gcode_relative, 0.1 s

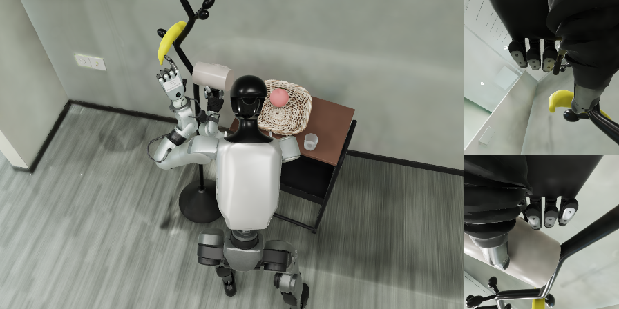R 281 106 992, 25 28 93, -91 41 12, 64, tips -20 -67 135, -25 -152 133, -3 -86 83, 11 -91 81, 23 -97 75. L 261 239 1106, 97 13 18, -21 19 96, 61, tips -1 65 139, -3 143 138, 9 90 84, 21 92 80, 32 98 73. Camera -760 99 2098, 55 -4 -83, -7 -100 0

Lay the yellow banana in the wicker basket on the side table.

T1 G91 G1 X0.0 Y0.0 Z0.0 A0.0 B0.0 C0.0 S21.9
T2 G91 G1 X0.0 Y0.0 Z0.0 A0.0 B0.0 C0.0 S59.4
